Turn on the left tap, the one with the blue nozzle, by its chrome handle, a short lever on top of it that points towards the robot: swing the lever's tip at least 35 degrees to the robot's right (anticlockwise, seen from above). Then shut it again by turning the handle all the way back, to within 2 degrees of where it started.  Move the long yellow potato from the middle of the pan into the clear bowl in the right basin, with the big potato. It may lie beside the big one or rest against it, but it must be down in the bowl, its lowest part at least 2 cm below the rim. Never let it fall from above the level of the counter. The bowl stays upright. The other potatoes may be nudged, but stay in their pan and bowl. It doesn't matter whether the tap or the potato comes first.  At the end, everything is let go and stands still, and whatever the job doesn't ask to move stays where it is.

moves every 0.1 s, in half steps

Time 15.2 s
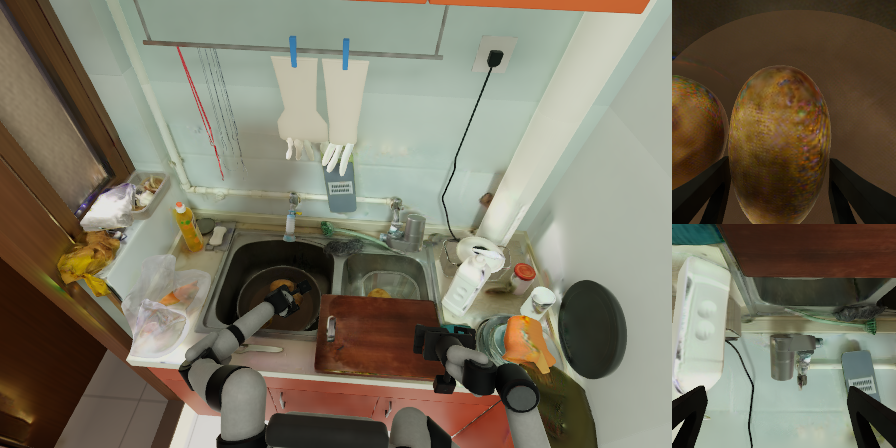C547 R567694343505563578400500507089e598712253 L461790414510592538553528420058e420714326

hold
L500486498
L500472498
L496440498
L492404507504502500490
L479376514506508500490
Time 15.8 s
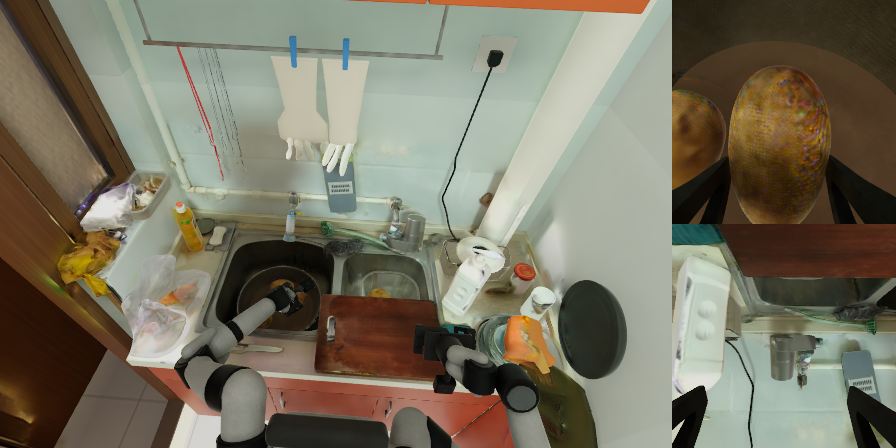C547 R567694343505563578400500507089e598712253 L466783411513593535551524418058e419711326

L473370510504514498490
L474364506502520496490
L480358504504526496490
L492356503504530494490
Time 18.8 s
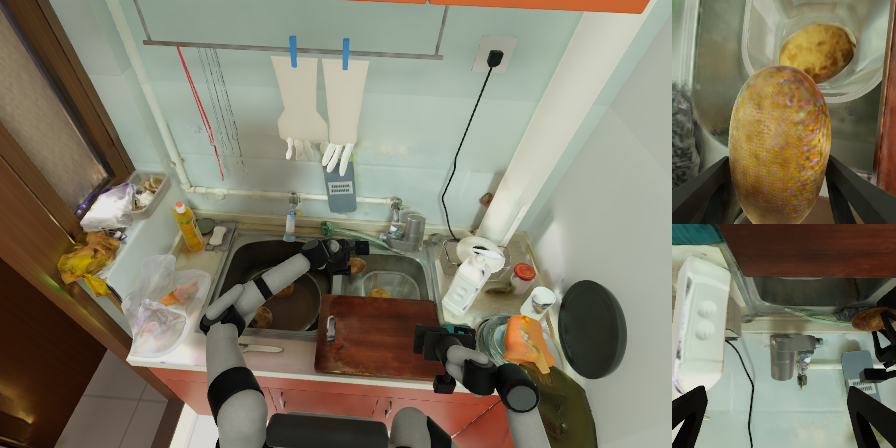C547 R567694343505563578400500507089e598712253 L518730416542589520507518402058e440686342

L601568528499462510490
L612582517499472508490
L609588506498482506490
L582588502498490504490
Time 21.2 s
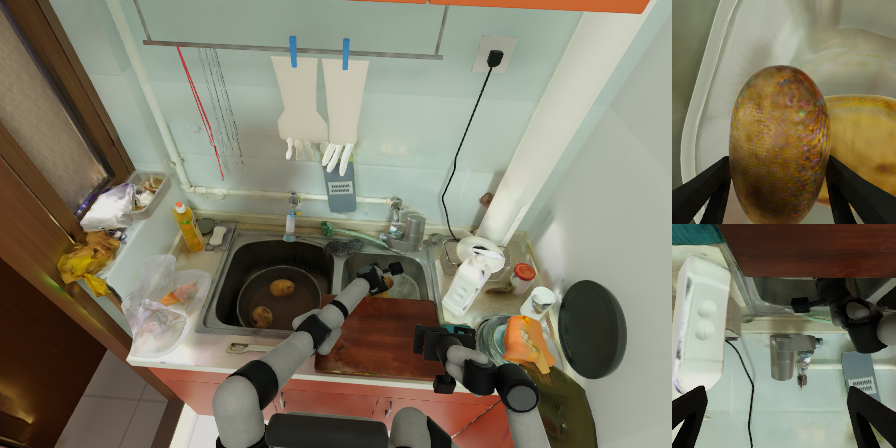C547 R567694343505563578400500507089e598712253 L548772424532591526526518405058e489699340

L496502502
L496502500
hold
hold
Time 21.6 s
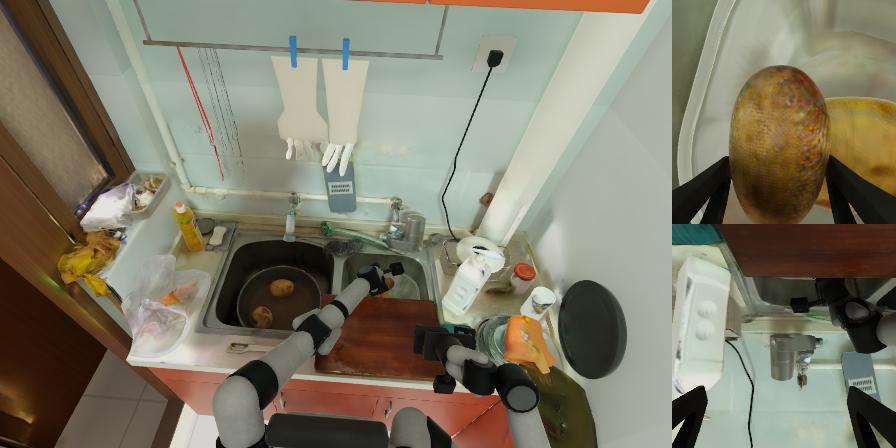C547 R567694343505563578400500507089e598712253 L548772423532591526526518405058e489699340

L492502505
L492504503
L498504498
L500504498
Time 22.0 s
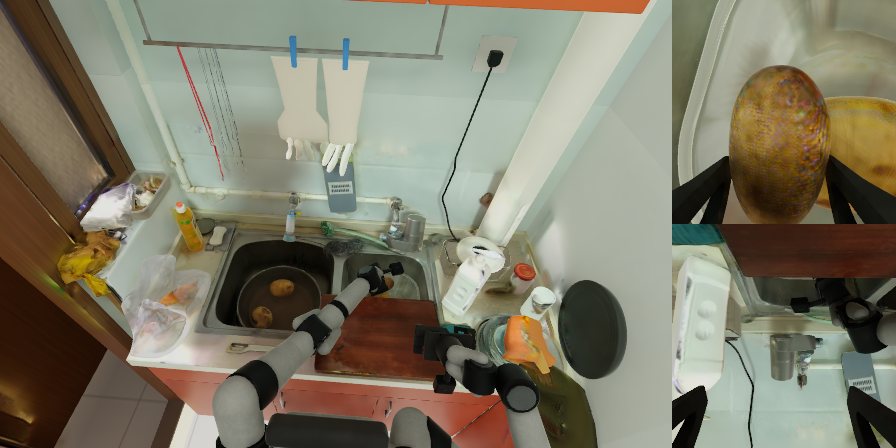C547 R567694343505563578400500507089e598712253 L548772424532591526526518405058e489699340

L496500502
hold
hold
hold
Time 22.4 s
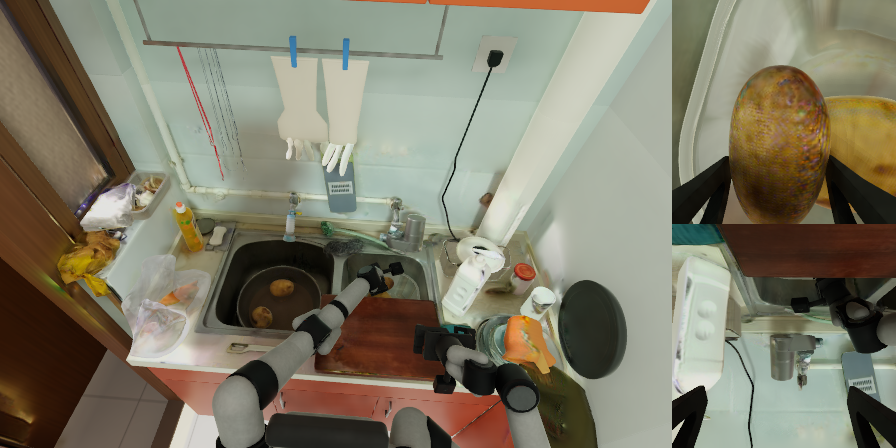C547 R567694343505563578400500507089e598712253 L548772424532591526526518405058e489699340

hold
L498500502502500500514
L498500502502500500508
L494500502500500500512
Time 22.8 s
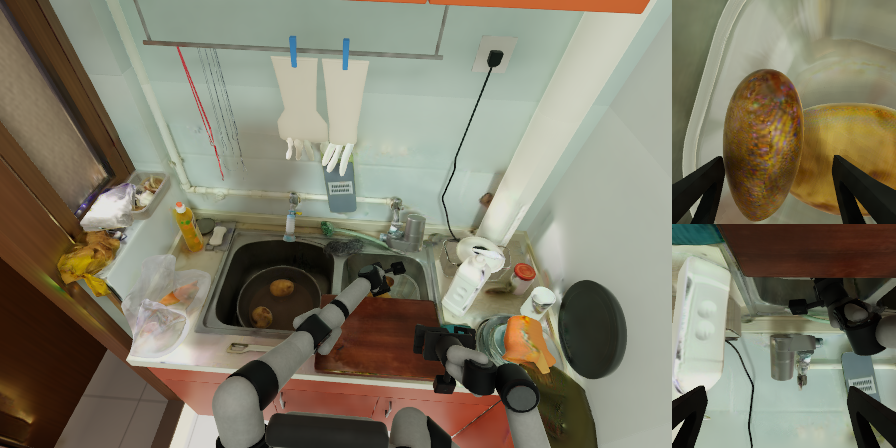C547 R567694343505563578400500507089e598712253 L550771424533591527526519405067e489698340

L490506503500498500505
L490498499
L494490496
L490464499e466508507
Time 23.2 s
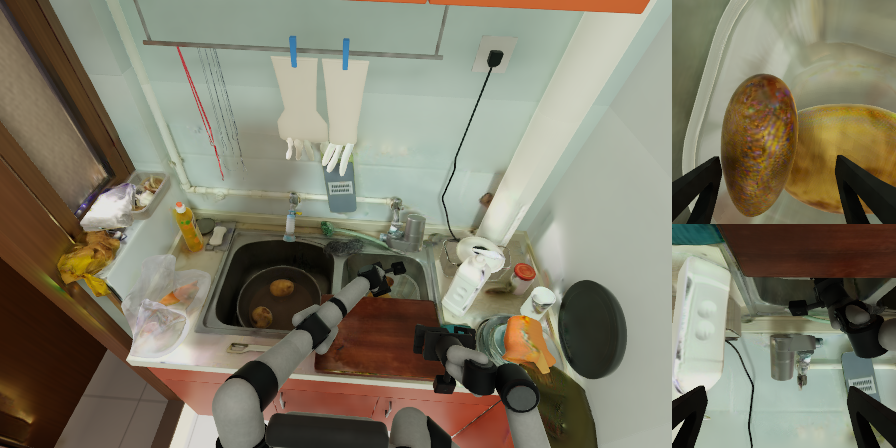C547 R567694343505563578400500507089e598712253 L549769423533590527526519405071e487697341

L486452495e453518510
L475440490
L457434489
L438418497
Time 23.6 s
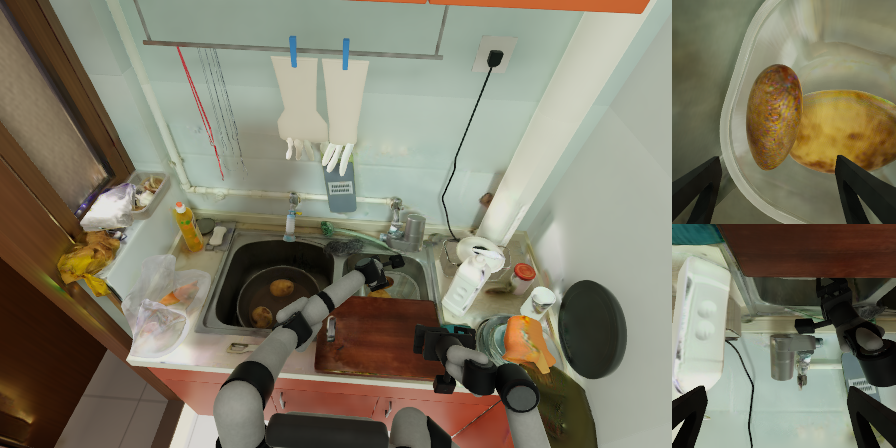C547 R567694343505563578400500507089e598712253 L545756421533590528526519406071e475698344

L431414495
L427412492
L425412490
L431416485496500502507
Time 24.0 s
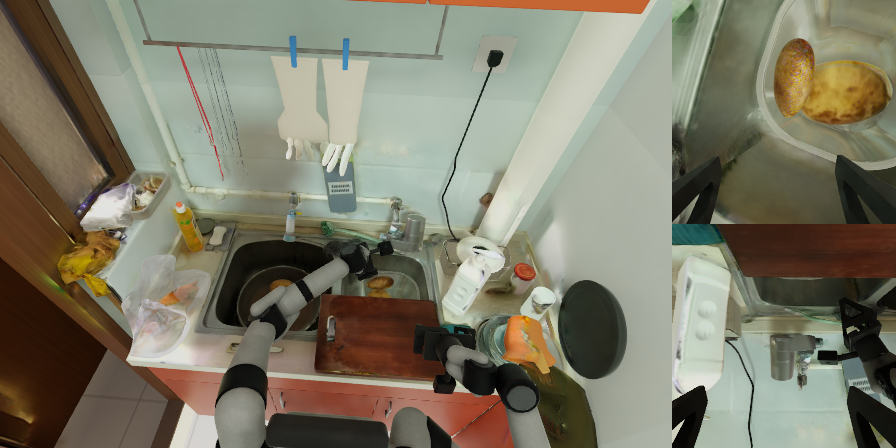C547 R567694343505563578400500507089e598712253 L532737420533590528526520406072e460691346

L434418481496500502507
L450442482498500502506
L467464487
L485490489
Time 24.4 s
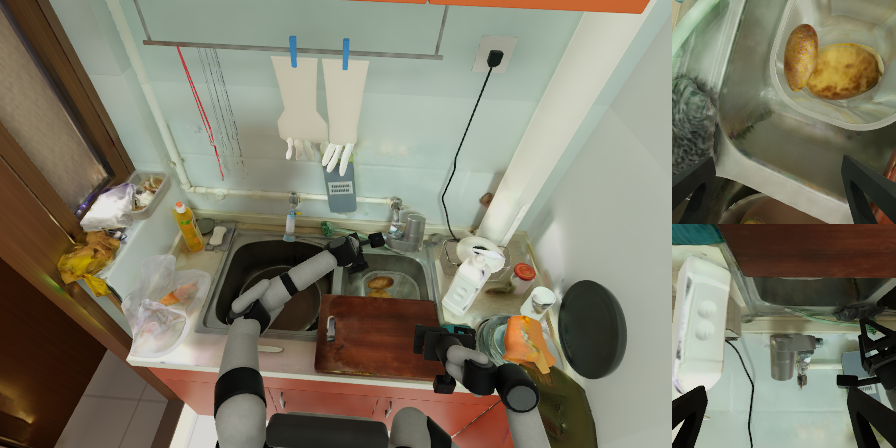C547 R567694343505563578400500507089e598712253 L524725418532590529526521406079e451685345

L493500492
L499504492
L499504492
L499504492
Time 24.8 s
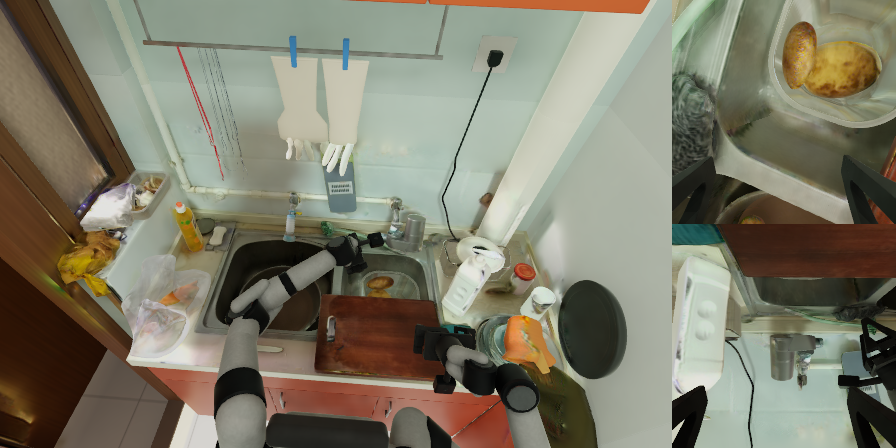C547 R567694343505563578400500507089e598712253 L524725418532590528526520406079e451685345

L498502494
L500502496
hold
hold
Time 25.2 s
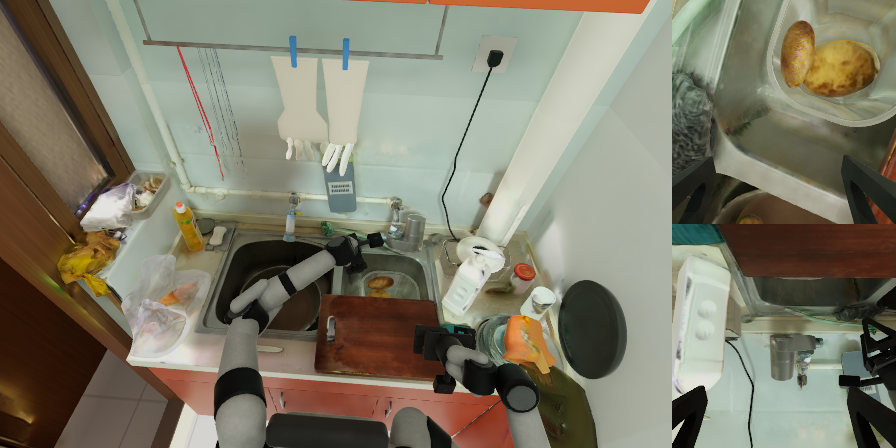C547 R567694343505563578400500507089e598712253 L524725418532590528526519405079e451685345

hold
hold
hold
hold
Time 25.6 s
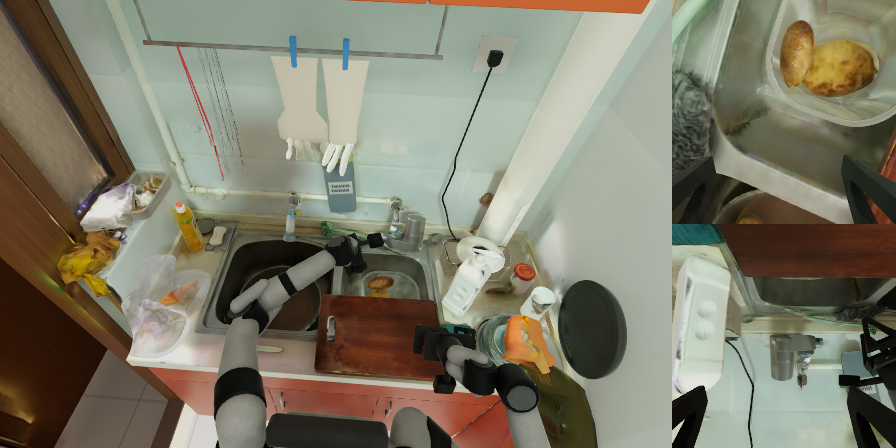C547 R567694343505563578400500507089e598712253 L524726417532591527526519405079e451685345

hold
hold
hold
hold
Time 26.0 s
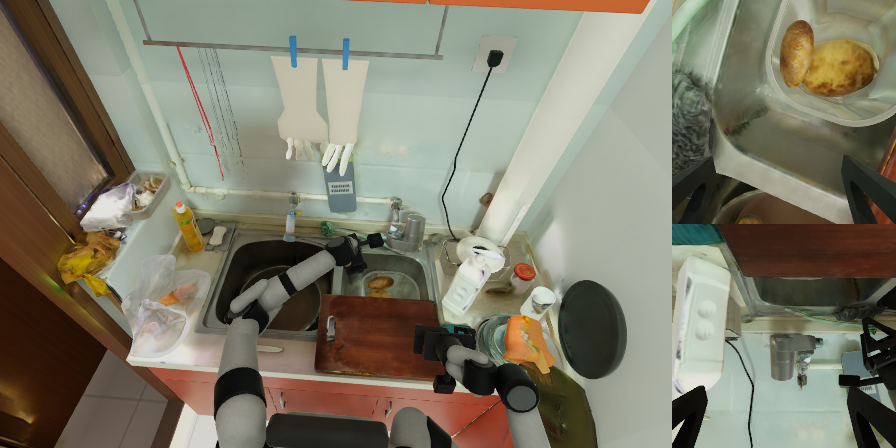C547 R567694343505563578400500507089e598712253 L524726417532591527526519405079e451685345

hold
hold
hold
hold
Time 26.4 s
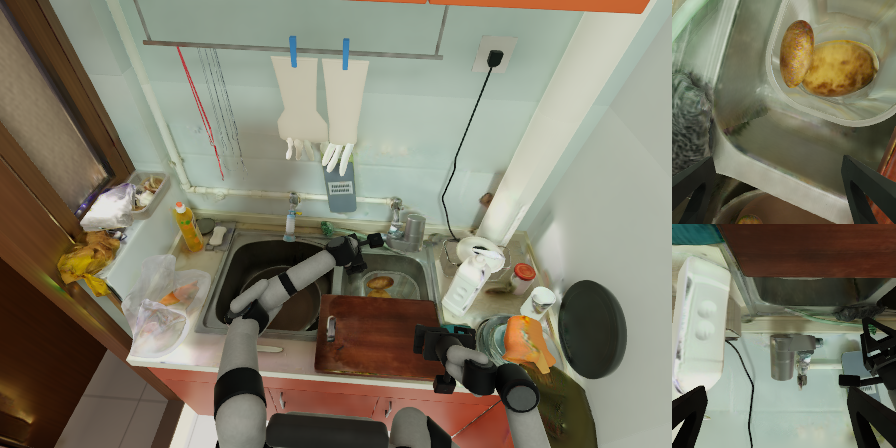C547 R567694343505563578400500507089e598712253 L524726417532591527526519405079e451685345

done
